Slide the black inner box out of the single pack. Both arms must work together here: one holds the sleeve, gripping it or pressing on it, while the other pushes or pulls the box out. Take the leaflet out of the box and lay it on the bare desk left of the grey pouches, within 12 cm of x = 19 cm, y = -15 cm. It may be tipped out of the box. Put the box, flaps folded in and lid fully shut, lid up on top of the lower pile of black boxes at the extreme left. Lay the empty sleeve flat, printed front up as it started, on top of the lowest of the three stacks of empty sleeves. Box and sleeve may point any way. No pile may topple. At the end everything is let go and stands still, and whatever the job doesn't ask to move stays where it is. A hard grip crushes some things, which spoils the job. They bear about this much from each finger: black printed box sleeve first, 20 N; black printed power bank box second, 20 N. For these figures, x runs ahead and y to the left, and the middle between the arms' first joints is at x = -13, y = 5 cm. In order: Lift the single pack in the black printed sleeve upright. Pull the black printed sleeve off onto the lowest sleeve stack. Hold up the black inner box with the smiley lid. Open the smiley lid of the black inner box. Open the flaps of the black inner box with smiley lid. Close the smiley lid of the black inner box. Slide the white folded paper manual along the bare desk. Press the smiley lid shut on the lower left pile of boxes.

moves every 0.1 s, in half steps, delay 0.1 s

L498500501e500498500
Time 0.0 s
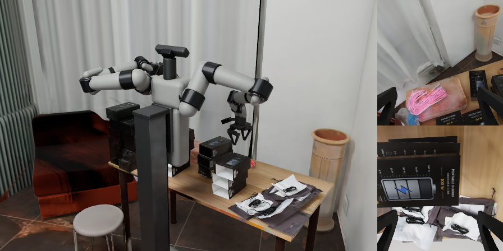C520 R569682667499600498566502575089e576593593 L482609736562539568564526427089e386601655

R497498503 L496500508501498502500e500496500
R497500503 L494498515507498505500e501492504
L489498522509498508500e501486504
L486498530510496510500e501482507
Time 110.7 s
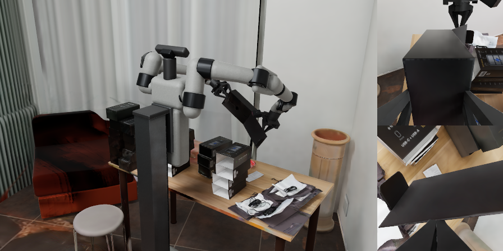C520 R600672677465591523490472596000e576585608 L563640731567550446438497421052e447590728

R441478466
R475486479
R474480490
R454474494
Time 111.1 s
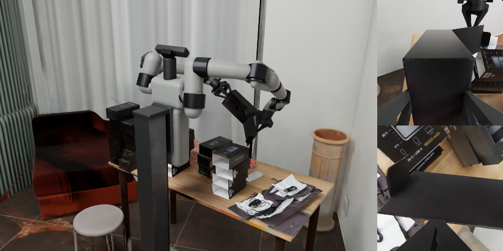C520 R591669672466591522490473596000e572578600 L563640731567550446438497421052e447590728

R436466491
R469478494
R473476504
R458472511
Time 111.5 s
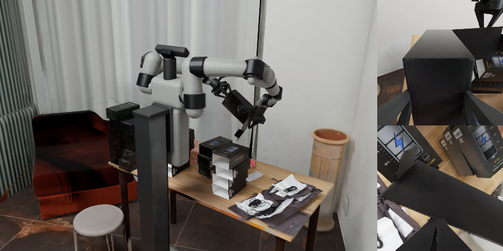C520 R581664671466591524490472595000e568573594 L563640731567550446438497421052e447590728

R439462517
R469476510
R475478513
R464472522
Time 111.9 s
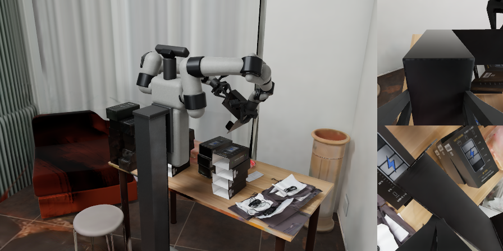C520 R572658674466591524490471595000e565570592 L563640731567550446438497421052e447590728

R446462532
R468474521
R474478529
R473472543e507500515
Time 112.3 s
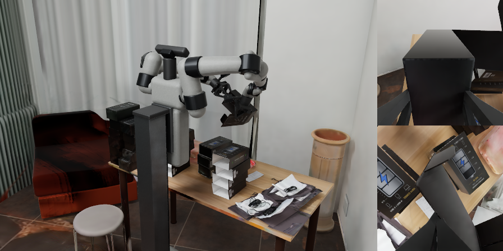C520 R564653679466591524491471595000e563567591 L563640731567550446438497421052e447590728

R460462556e509498524
R472478536
R481490534
R486480553
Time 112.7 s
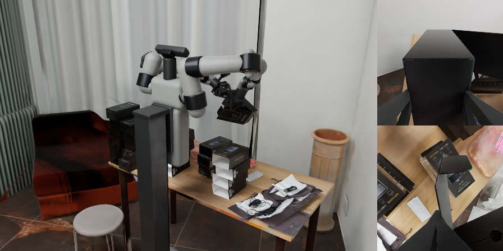C520 R559646687467591525490470595000e564567594 L563640731567550446438497421052e447590728

R483470568
R492482548
R500492538
R506494539
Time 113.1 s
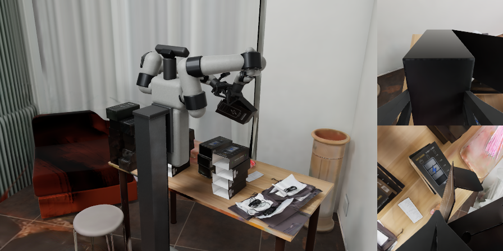C520 R556641698467591525489470595000e566566601 L563640731567550446438497421052e447590728

R505494540
R503496532
R502500522
R504502517
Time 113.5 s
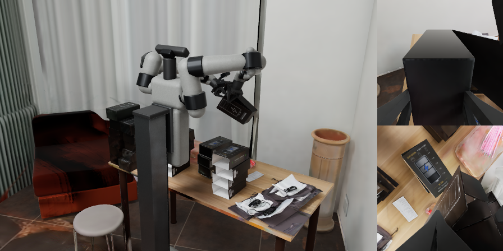C520 R557639705467591524490471595000e568567608 L563640731567550446438497421052e447590728

R507502515
R506502513
R505502512
R505502512
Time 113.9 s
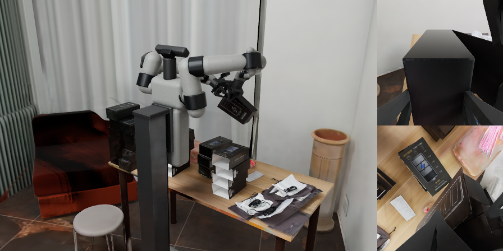C520 R558639708467591524490471595000e568567610 L563640731567550446438497421052e447590728

R506502511
R505502512
R504504507
R501504504
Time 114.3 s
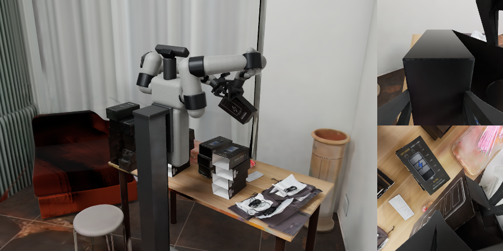C520 R559639710467591524490471595000e569568612 L563640731567550446438497421052e447590728

R501504502
hold
hold
hold
hold
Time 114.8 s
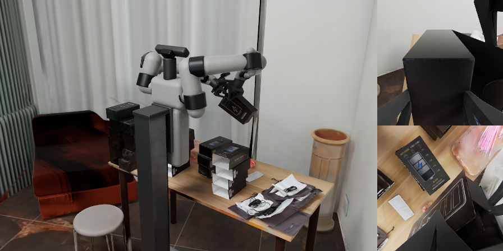C520 R559639710467591524490471595000e569568612 L563640731567550446438497421052e447590728

hold
hold
hold
R509480480500502500505
R517462458498502501505
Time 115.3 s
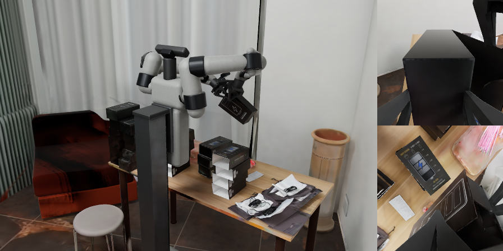C520 R559639710467591523490472596000e569568613 L563640731567550446438497421052e447590728

R527450447500502500505
R534468446502504499508 L484498500492494499500
R541490443499506498508 L470496498482486497500
R547502441496508498507 L463496502477482498500
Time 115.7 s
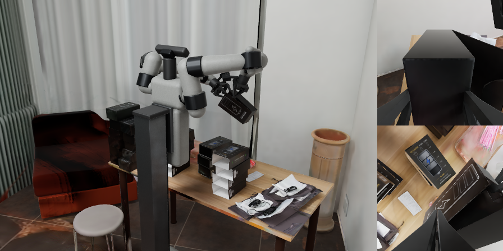C520 R565632701467591524494473596003e567566603 L561639730568548445440494420052e446590727

R550510444496510498508 L460500505479482499500
R551512448496510498507 L461496503479482499500
R552518447496510498500 L464494501477482498500
R556530454496514498507 L463496502477480498500
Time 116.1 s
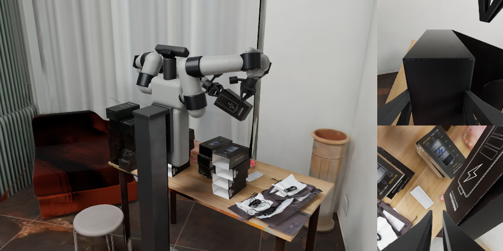C520 R574634691469592523501476597011e565566597 L554638730575539447449482416052e437589726

R554544461492518499507 L460496502477480498500
R547548466492520499500 L463496502479482499500
R541554484490524498500 L463494505479480499500
R536562496490528498500 L457492501475478498500
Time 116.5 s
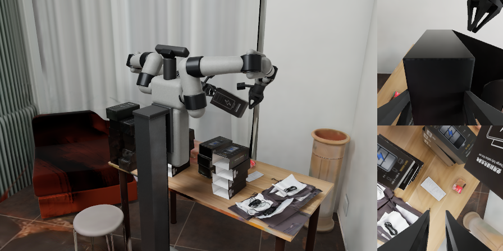C520 R584642684473594522514481597017e565567595 L546637730582530451460469414052e429587723

R523554502493522498500 L464496501479484499500
R510556512492520499500 L463500505479482499500
R513560523490524498500 L461494503477480498500
R508556522490520498500e521524529 L465498498480484498500
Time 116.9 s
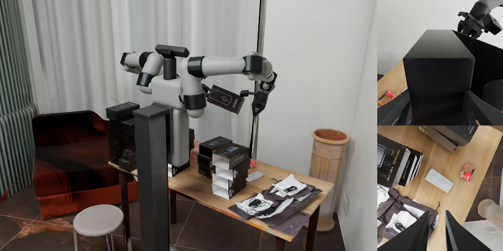C520 R590653685478595520531487594017e568570598 L539636730588521457470456415052e422585719

R501558523492518499500e523528531 L465498505482482500500
R502562527493520498500 L466492502477480498500
R498560530493518498500 L464494501479482499500
R499564527492518499500 L463496505479482499500
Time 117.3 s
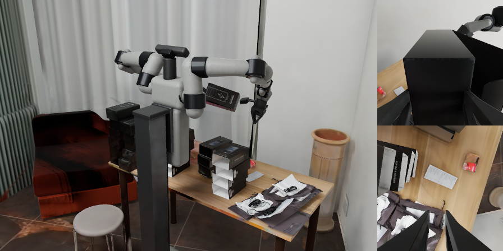C520 R592665690482597517545493589017e572575606 L532635730593515465479444420052e416582714

R503568526494518499500 L463494502477482498500
R499568524494516499500 L464496501477482498500
R498568520494514499500 L462496500477482498500
R499568521496512498500 L462492500477482498500
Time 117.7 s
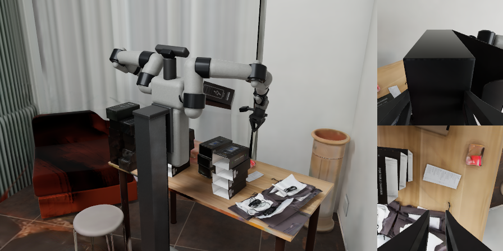C520 R592677693485598513556497583017e575581613 L526634730596510474487434426052e411580709

R498564517497510500500 L463492499480484498500
R496568514497508500500 L463490499479484497500
R500570513497508500500 L460490499476482496500
R499562511 L465492498477484498500
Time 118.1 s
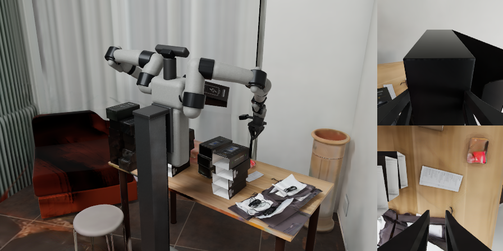C520 R593690696486598512562500578017e576589621 L518634731599506485495424435052e407576703

R498564507500504500500 L482494497487492497500
R501568507 L496492495
R500562503 L502494496
R496564501 L503494495
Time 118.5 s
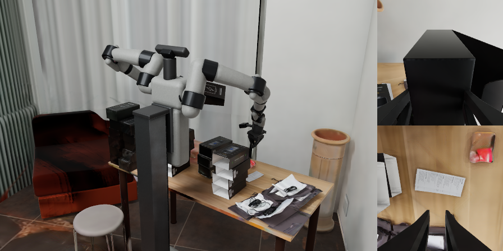C520 R593705697486598511566501575017e577599626 L513634731600505493500418442052e405574698

R498566507 L503494495
R495556507 L502494493
R491562502 L502496496
R495560507e495552509
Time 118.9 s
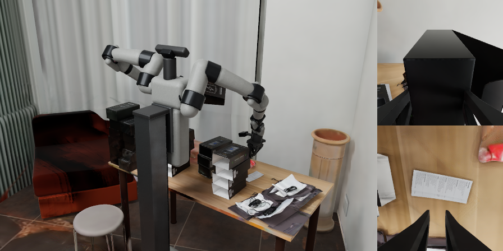C520 R593717697486599510566501575017e577608630 L513633731600504492499418443052e405574698

R497556505e494550508
R492536499
R494528499
R499526506
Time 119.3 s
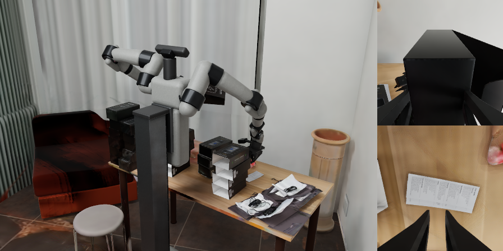C520 R593727697486599510566502575017e575616632 L514633731600504492499418443052e405574698

R499524508
R494524505
R495520504
R499514506
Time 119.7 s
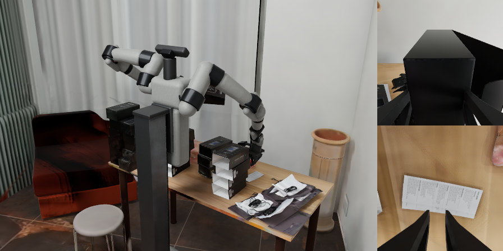C520 R593731697486599510566502575017e574619633 L514633731600504492499418443052e405574698

R499510506
R498510507
R499510506
R499510506
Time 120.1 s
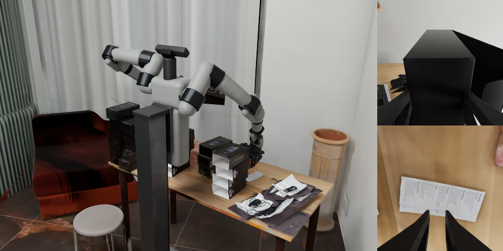C520 R593734697486599510566501575017e574621634 L514633731600504492499418443052e405574698

R499508506
R499502506
R499500506
R499498506
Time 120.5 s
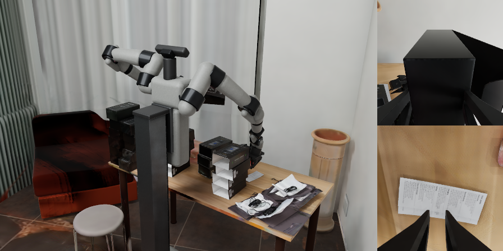C520 R593735697486599510566502575017e573623635 L514633731600504492499418443052e405574698

R499498506
R499498506
hold
hold
hold
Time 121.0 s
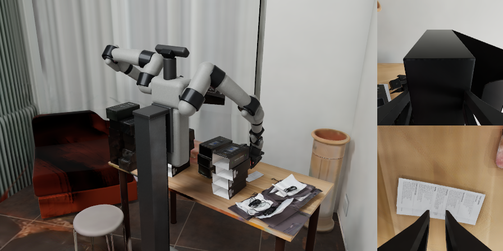C520 R593735698486598511565501576017e573623635 L514633731600504492499418443052e405574698

R500522503
R498544504
R490560503
R483564504
R487544506
